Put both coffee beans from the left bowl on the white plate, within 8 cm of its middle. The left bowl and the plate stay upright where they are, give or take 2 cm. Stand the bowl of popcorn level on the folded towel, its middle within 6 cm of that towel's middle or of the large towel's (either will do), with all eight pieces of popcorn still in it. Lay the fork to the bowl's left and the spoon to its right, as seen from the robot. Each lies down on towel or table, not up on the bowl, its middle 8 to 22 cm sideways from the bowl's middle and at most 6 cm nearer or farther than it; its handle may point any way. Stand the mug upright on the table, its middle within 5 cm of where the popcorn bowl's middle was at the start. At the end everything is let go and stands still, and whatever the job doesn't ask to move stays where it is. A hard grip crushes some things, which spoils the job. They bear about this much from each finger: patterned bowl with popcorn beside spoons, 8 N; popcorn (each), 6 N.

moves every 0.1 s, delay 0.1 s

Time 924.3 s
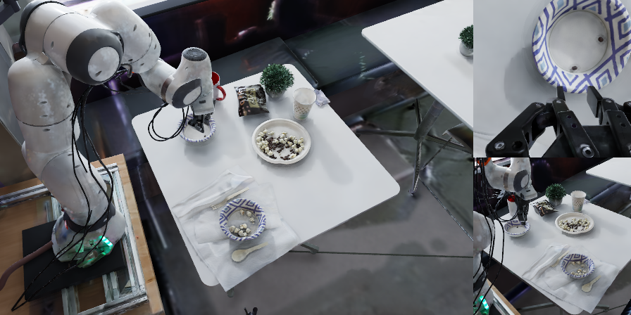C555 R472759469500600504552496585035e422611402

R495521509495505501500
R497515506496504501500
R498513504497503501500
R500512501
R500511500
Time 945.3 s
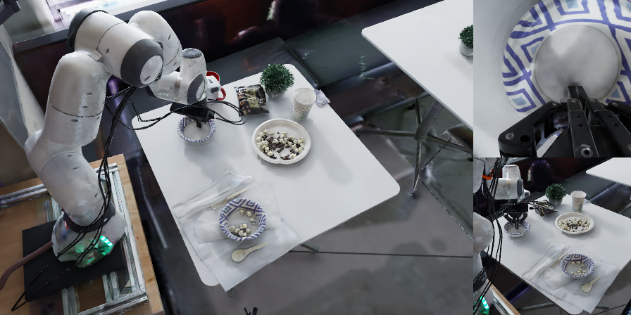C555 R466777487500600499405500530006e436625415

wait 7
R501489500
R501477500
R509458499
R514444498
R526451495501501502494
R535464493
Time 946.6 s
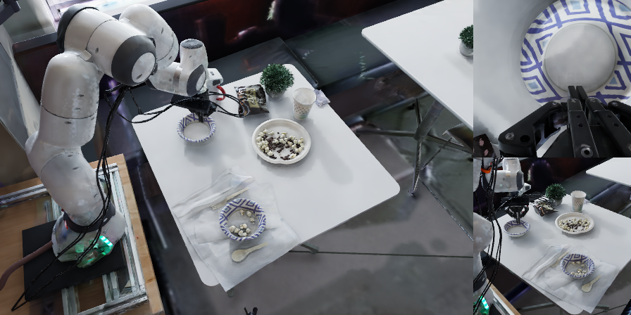C555 R471764486502600498405503532006e434621411

R542480493502500503494
R529493497502500504494
R530501499502500504494
R533505501502499504494
R540506502502499504494
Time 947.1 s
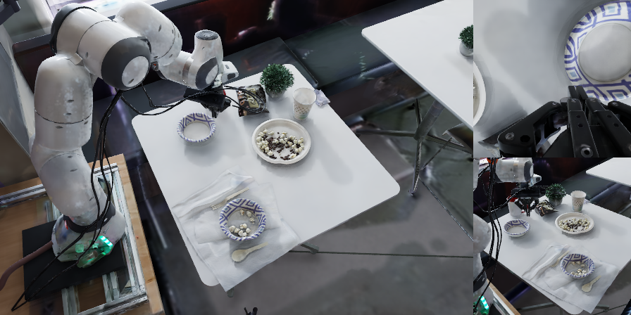C555 R484757482503600498406503534006e434618406

R534508504502499504494
R537510504502500504494
R539511504502500504494
R545511503502500504494
R536511505502499504494
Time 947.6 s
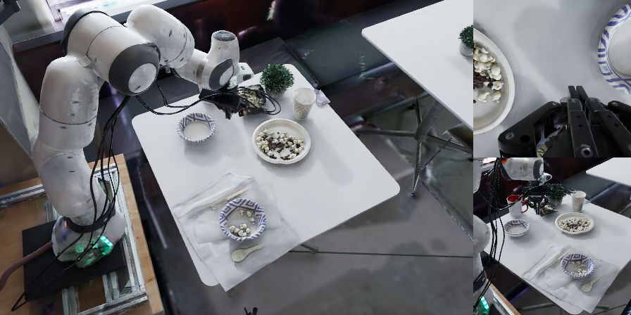C555 R497756480503600498407503535006e438621405

R538511504502499503494
R540511505502499503494
R545511504502500503494
R537511505503500504494
R539512504503500504494
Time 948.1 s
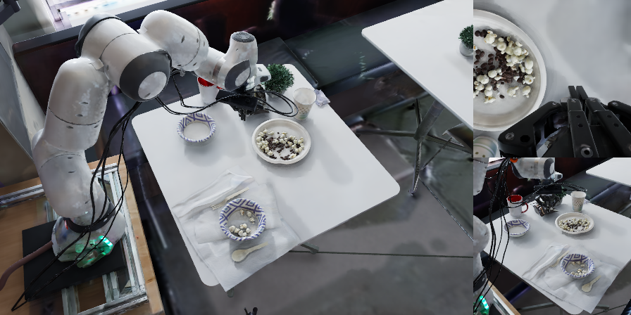C555 R513756477503600497407504537006e444625406

R542512503503499504494
R547512503503499504494
R538512505503499504494
R539514505503500503494
R542517504503500503494
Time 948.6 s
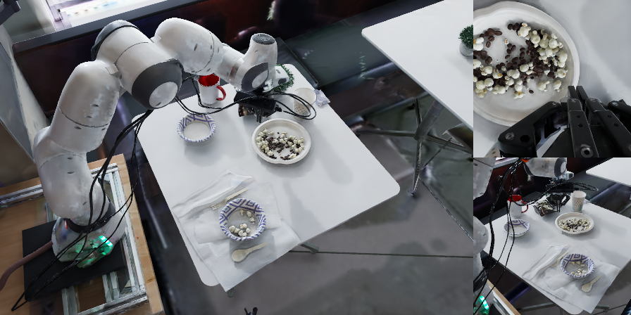C555 R527756475503600497408503539006e450631406

R542517504503500503494
R538526504503499504494
R530532506503499504494
R523536507503499504494
R515530508503499503494
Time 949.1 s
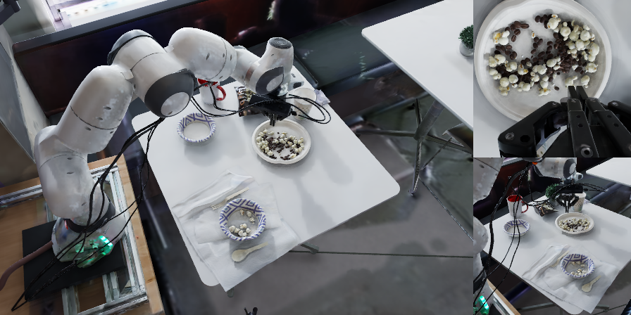C555 R538760474502600497408503540006e456638407

R510528508503498503494
R507524508503498502494
R506523507503498502494
R506522507503498502494
R506522507504498501494
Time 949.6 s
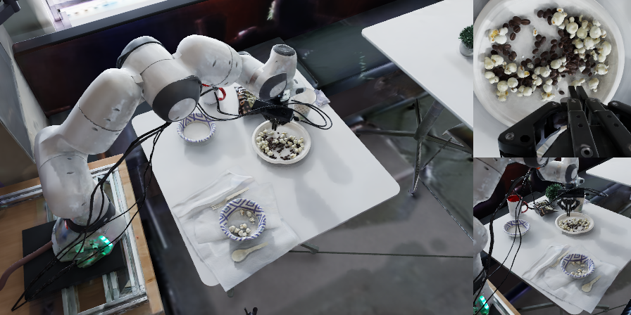C555 R539766474501600497408502540006e459642409

R506522507504498501494
R507522507504498501494
R508522508504498500494
R508520508504498500494
R508517508504498500494
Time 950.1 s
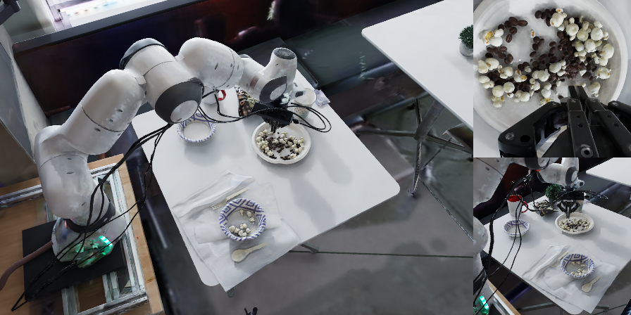C555 R538769473499600496408501540006e460644409

R508515509504498500494
R509513509504498500494
R508513508504498500494
R507513508504498500494
R506513507504499500494
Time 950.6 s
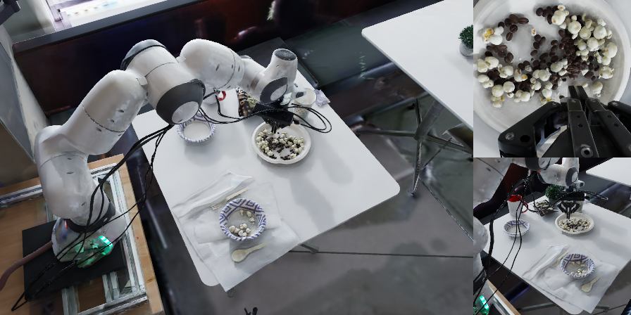C555 R539770474499600497408501539006e460646409

R505510505503499500494
R503505503502500500514
R501500502501500500509
R500497501500500500508
R499496500
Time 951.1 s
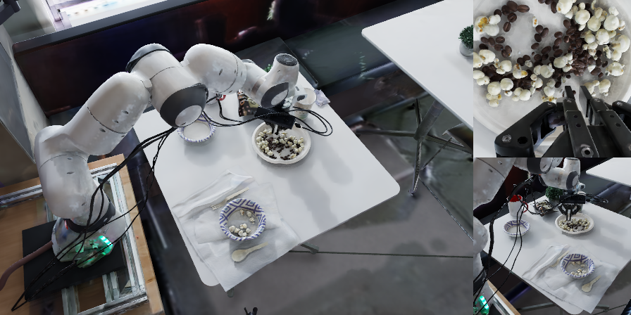C555 R541773476500600500408500538015e462648410

R498497499
R497498499
R497499499
R497499499
R497499499
R497499498
R497499498
R497499498
R497499498
R498499498
R498499498
R498499497
R498498498
R498498498
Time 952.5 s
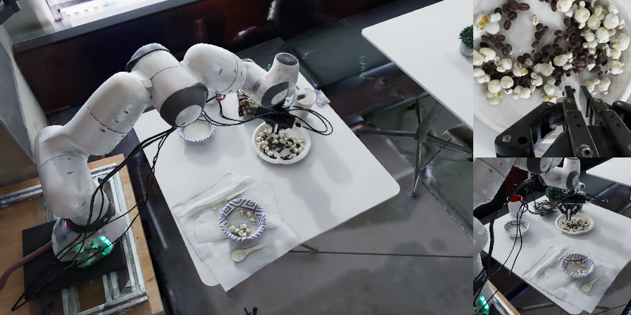C555 R541773476499600500408500538015e461648410

R499498498
R499498499
hold
hold
hold
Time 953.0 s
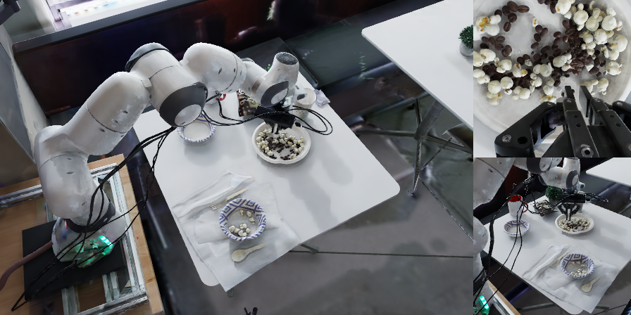C555 R540772476499600499408500538015e461647410

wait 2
R501489500
R501478500
R498457501
R495441503
R483434511501501500519
R472433518501501500519
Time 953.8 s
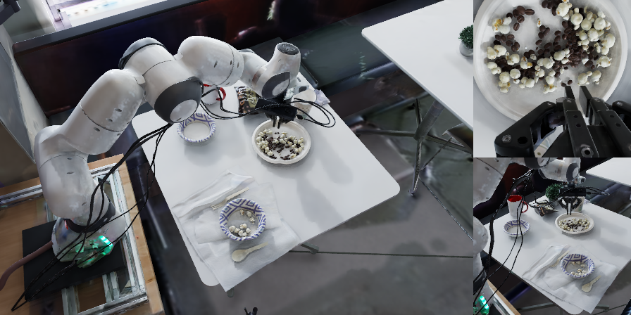C555 R541758477500600499408501538017e457641409

R462450523501502500517
R457467525500502500508
R456481526500503499500
R469493518
R471498518
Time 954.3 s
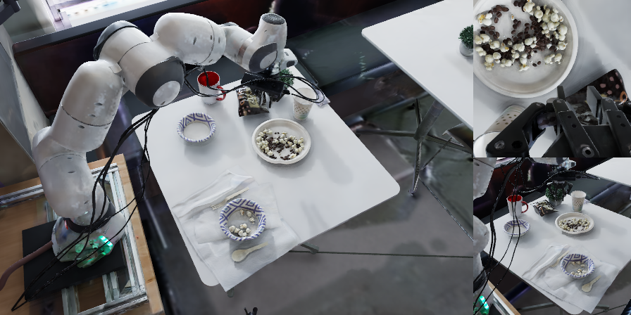C555 R526743486501600499408501539034e449631409

R472500520
R468500526501502499500
R476500523
R474500525501502498500
R473500526501502497500
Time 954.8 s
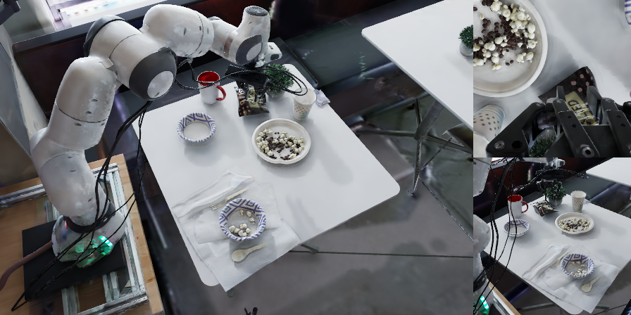C555 R516743492500600497408501540034e445629411

R469500529501503497500
R477500524501502497500
R477500525502502496500
R476500526502501496500
R472500529502501496500
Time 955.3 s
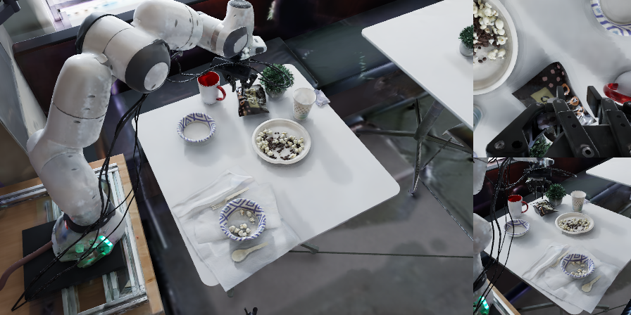C555 R503743501500600497410501543034e440627415

R479500524502501496500
R478500526502501496500
R477500527502502496500
R472501531502502496500
R479501526502501496500
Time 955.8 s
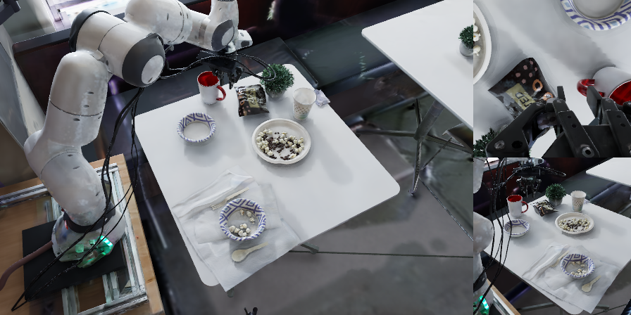C555 R491743509501600496410503544034e436627418

R477501527502501496500
R476501528502501496500
R472502532502502496500
R480502527502501497500
R480504528502501497500
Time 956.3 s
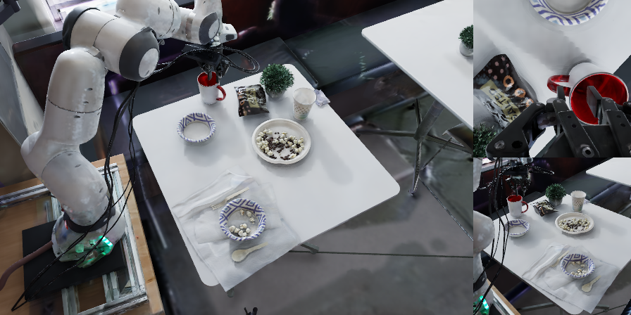C555 R480743516503600496411505545034e433627420

R483505527502501497500
R484506528502501497500
R485507528502501498500
R489508527
R493509525
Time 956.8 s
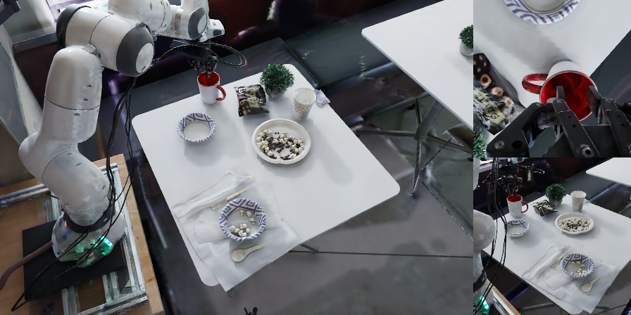C555 R471743521504600495411506545034e429627423

R497510524
R499510523
R499510522
R499510522
R499510522
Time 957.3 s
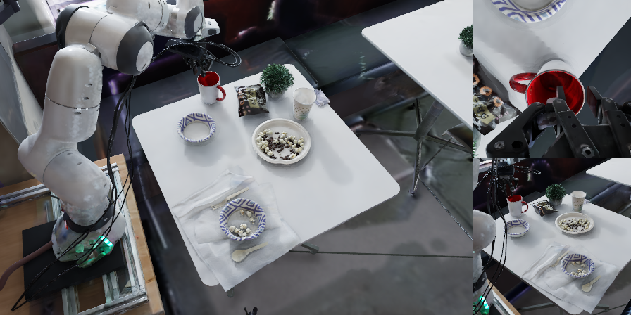C555 R467744524504600495411506546034e429628425

R500509521
R502508520
R504507518
R505506517
R505506516
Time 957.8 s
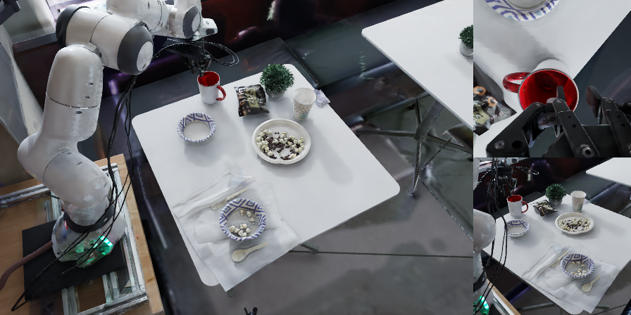C555 R465745526504600496411506546034e428629426

R505506516
R505506515
R503505511
R502503507
R501500504
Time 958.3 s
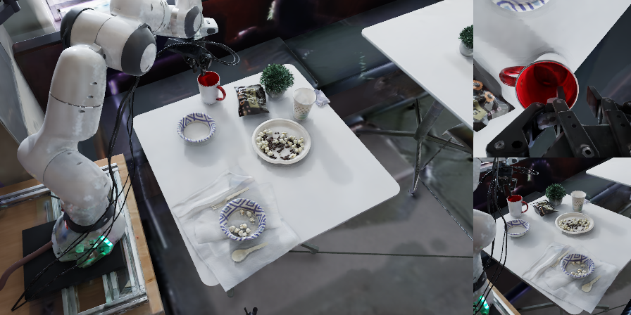C555 R466746529505600496411506546034e429631428

R501498502
R500498500
R499498499
R499499498
R499499497
R499499497
R499499497
R499499497
R499499497
R499499497
R499499497
R499499497
R500499497
R500499498
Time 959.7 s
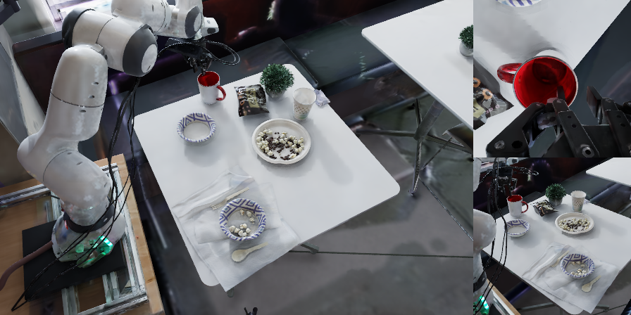C555 R466747530505600497411506546034e430632428

R500498498
hold
hold
hold
hold
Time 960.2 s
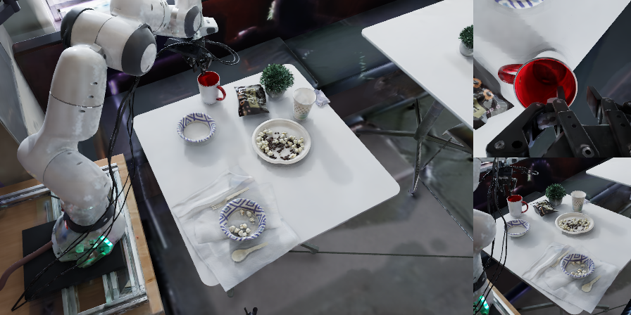C555 R466746530505600497411506546034e429631428

hold
R500509501
R499516501
R499516501
R500519502
R501519504
R501519505
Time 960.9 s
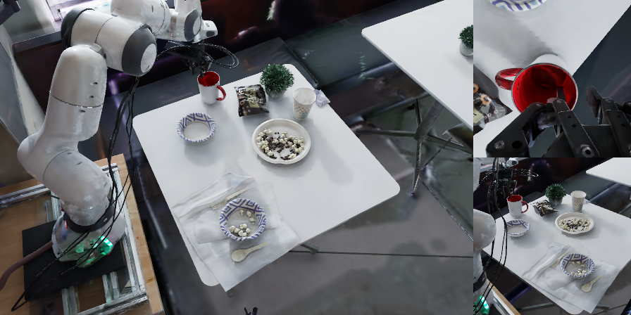C555 R465749529505600497411506546034e430632428

R502516506
R502515506
R502515506
R502516506
R502517506
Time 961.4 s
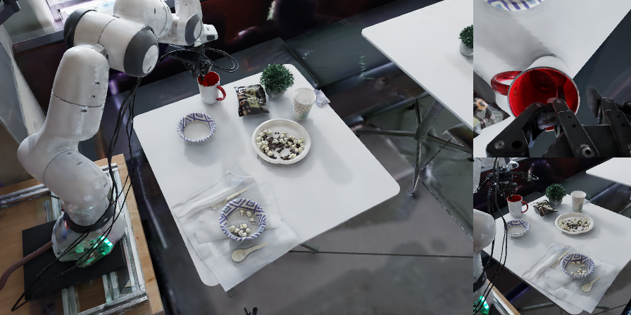C555 R465753528505600497411505546034e430633429

R501514506
R501511506
R501508506
R502507506
R502507506
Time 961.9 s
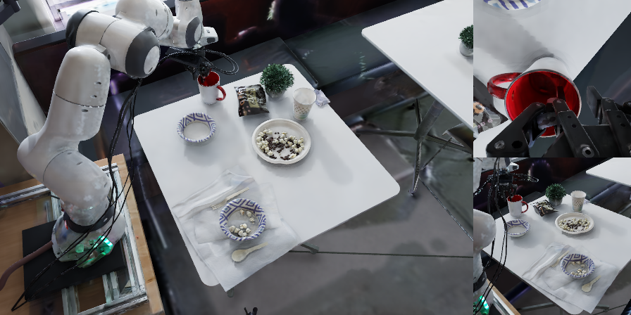C555 R465755528505600497411505546034e431634430

R501506506
R501505506
R502502505
R502500504
R502499502499500500466
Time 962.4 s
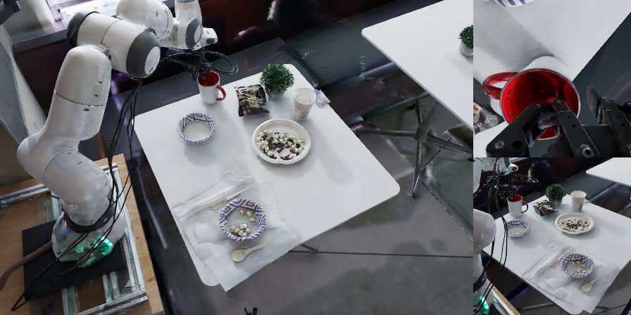C555 R466757530505600497411506546034e431636431

R501499500499500500466
R500499499499500500469
R499499497499500500478
R499499497499500500487
R499499497499500500494
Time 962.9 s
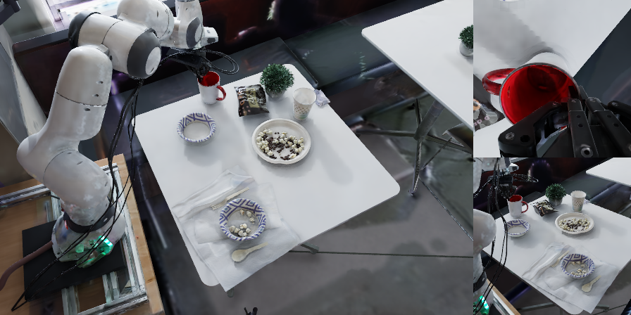C555 R466757531506600498411506546006e431636431

R499499497499500500494
R499499497499500500494
R499499497
R499499497
R499499497
R499499498
R499499498
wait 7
R500487499
R500475499
R503456492
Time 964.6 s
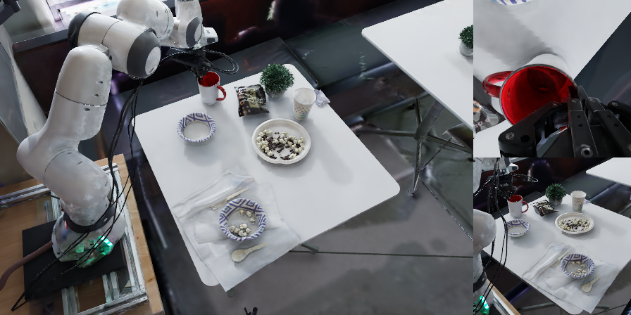C555 R466756529506600496412507546006e430634430

R506439485
R509446473
R512461460
R513478452502498502494
R509490460502498502495
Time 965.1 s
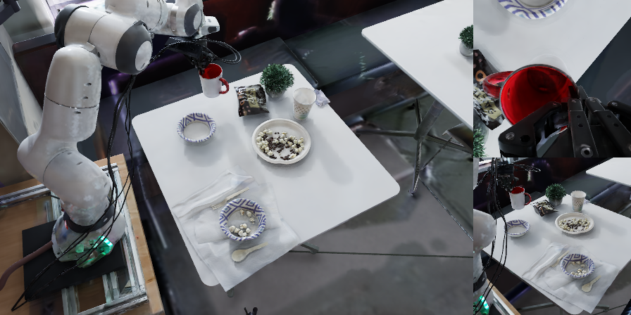C555 R470741521507600494413509548006e428626423

R509495462503498502495
R509495465504497501495
R511495462505497501495
R510494471506497501495
R511493469506497501495
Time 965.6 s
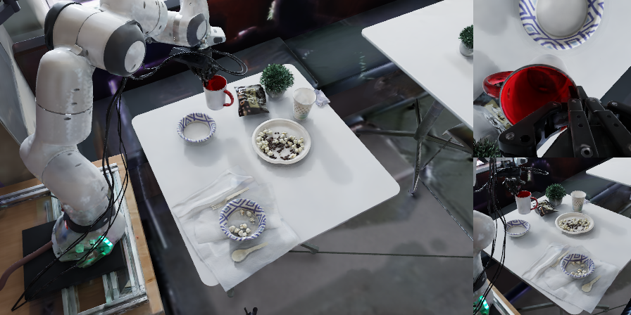C555 R475742505506599492413509548006e427620415

R512492468506497500495
R514492463506497500495
R511492472506498500495
R512492470506498500495
R513492469506497499495
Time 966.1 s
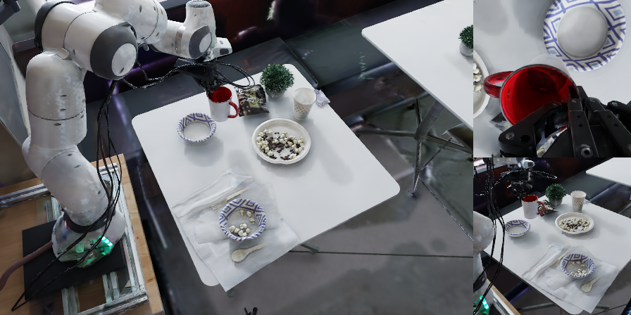C555 R479741491505600492413508548006e425615407

R515493465506497499495
R513493473506497499495
R513492471506497499495
R514492470506497499495
R516492466506497499495
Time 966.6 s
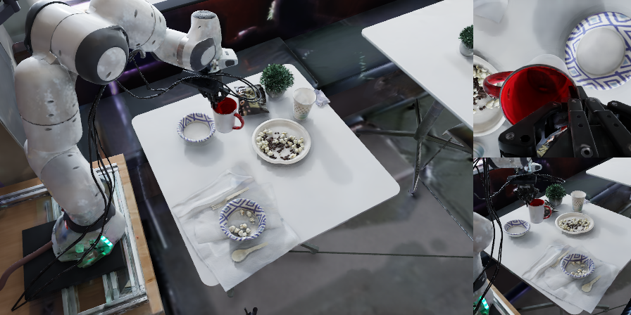C555 R484741477504600492412508547006e423611401

R514492474506498499495
R515492472506498498495
R515492470506497498495
R517492466506497498495
R515492474506497498495
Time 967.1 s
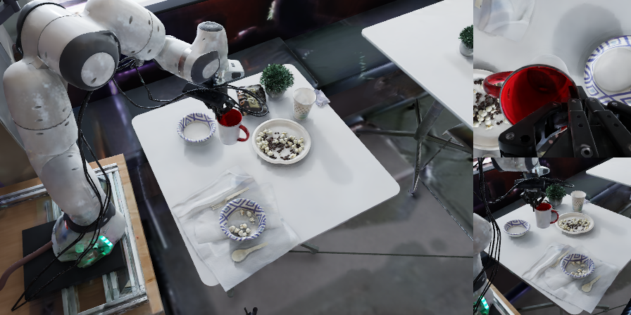C555 R488742462503600492412507547006e421609395

R516496473505497497495
R516501472505497497495
R515503476505497497495
R514512483505497497495
R512517492505497497495
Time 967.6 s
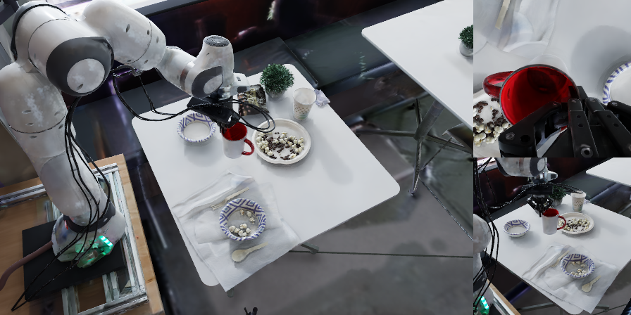C555 R492744450503600492412506548006e420608392

R510520499505497497495
R510515505505497497495
R511515507505497497495
R513514508504497497495
R513514508504497497495
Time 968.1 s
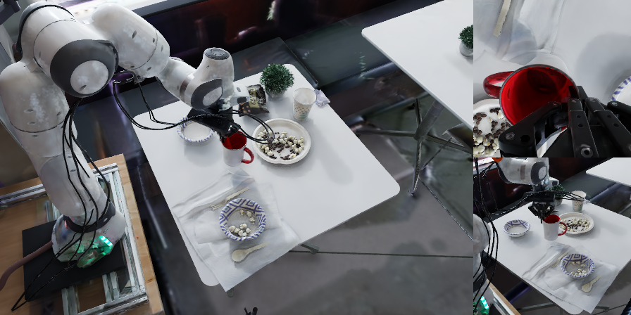C555 R491750447503600493412505548006e423608393

R513513508504497497495
R513509508504497496495
R513508508504497496495
R513507508504497496495
R513508508504497496495
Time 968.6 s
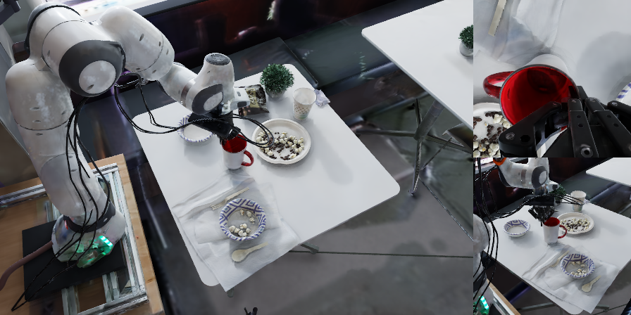C555 R491754447502600494412505548006e425610394

R513509508503498496495
R512507508503498497495
R512505508503498497495
R512502509504498496495
R513501510504498496495
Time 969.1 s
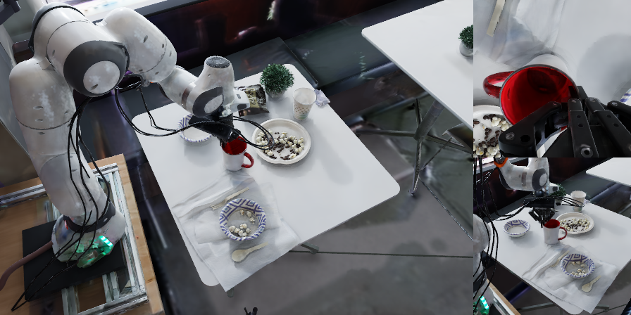C555 R491756447503600493412505547006e426610395

R512501509504498496495
R512501509504498497495
R510501507503499498495
R507501504
R505501504501499499529
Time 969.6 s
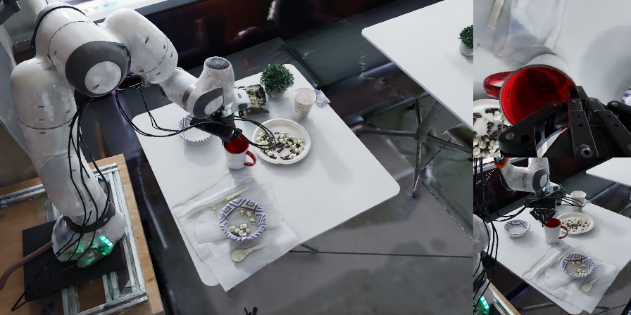C555 R494756449505600496412506547006e427611395

R503500504500499500529
R501501503500499500527
R499502501500499501519
R498503499499500501510
R498503499
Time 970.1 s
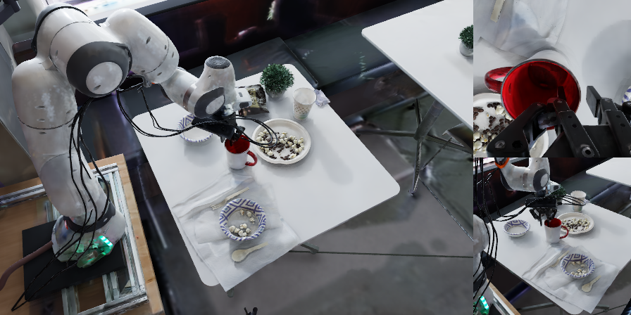C555 R495756450506600497411507546033e427611395

R498501499
hold
hold
hold
hold
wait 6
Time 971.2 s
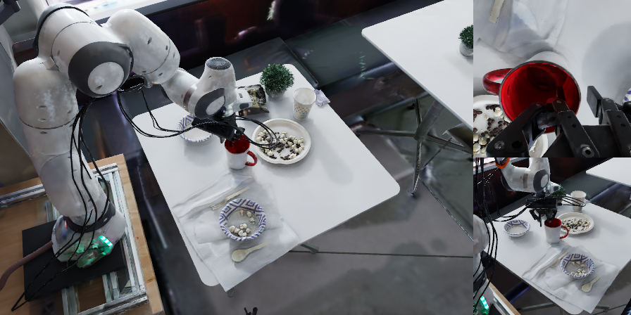C555 R495757449506600497411507546034e428611396

R499489500
R499480500
R497463498500500500526
R494449496501500500526
R487441491501500500523
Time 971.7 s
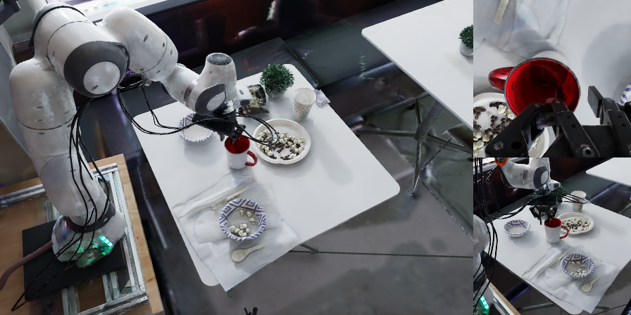C555 R495750449506600495412507546045e424609393

R480439487502499500515
R478449485502499500506
R476460484
R480477487502498501500
R485490491502498501500
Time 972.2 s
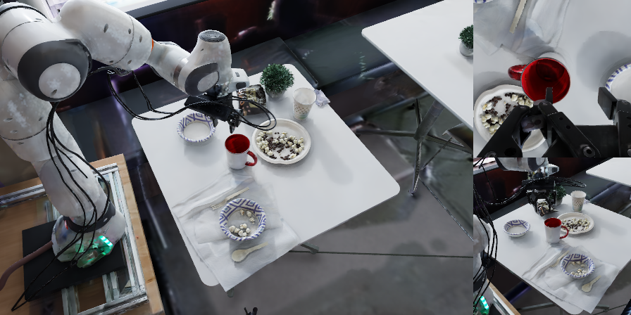C555 R492733447507600495412509547060e412604385

R489498495502498502500
R491502497502498502500
R492503498503498502500
R493502499503498502500
R495501499
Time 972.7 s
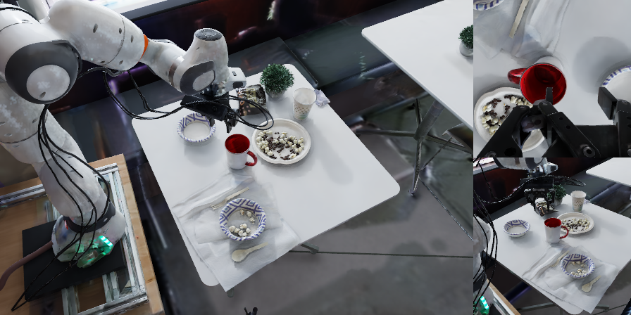C555 R489732445505600495412507547060e408604383

R498499499
hold
hold
R502500500
R503501500
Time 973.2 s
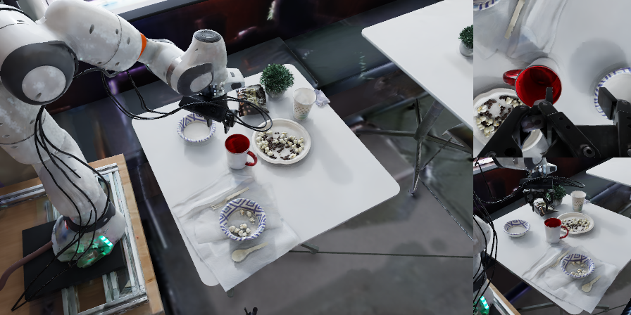C555 R488731445505600497411506546060e407603382

R503501500
R502501500
R502501501
hold
hold
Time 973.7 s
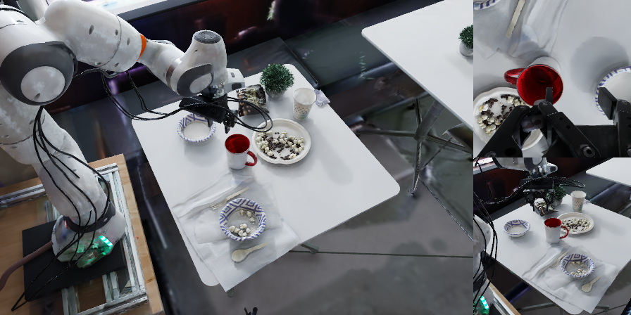C555 R488731445505600497411506546060e407603382

hold
hold
hold
hold
hold
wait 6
